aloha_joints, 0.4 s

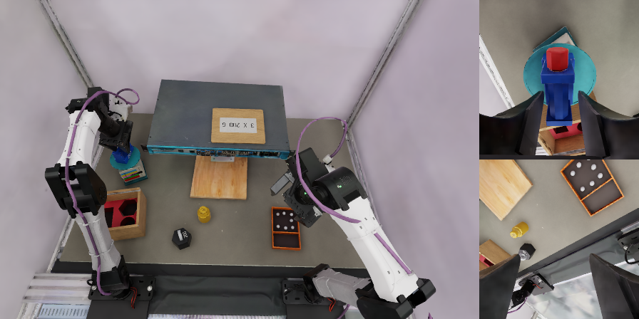R joints 32 67 86 -86 11 74, 187 -193 278, 41 4 -91, -63 -70 -32, 88. L joints 10 122 124 -73 6 17, 443 377 172, 31 -6 -95, -14 -99 2, 45. Camera -140 -46 964, 57 -1 -82, 2 -100 3
[0.168, 2.133, 2.158, -1.282, 0.110, 0.295, 0.51, 0.551, 1.166, 1.501, -1.505, 0.199, 1.290, 1.00]

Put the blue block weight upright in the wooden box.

[0.170, 2.135, 2.157, -1.251, 0.107, 0.289, 0.51, 0.551, 1.166, 1.501, -1.505, 0.199, 1.290, 1.00]
